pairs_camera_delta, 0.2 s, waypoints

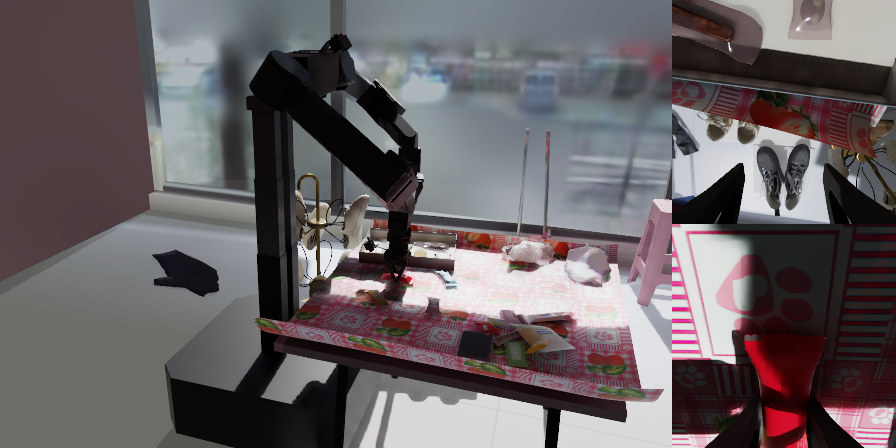R 185 158 1790, -1 94 34, 33 -31 89, 26. L 251 -82 2074, 0 94 34, -100 -2 8, 52. Base. Camera 778, 0 -94 -34

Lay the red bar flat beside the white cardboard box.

R: position x=+1 y=+0 z=+0 rotation rx=-0.1 ry=-0.6 rz=-0.2 grip=-5 | L: position x=+0 y=+0 z=+0 rotation rx=-0.1 ry=+0.0 rz=+0.0 grip=+1
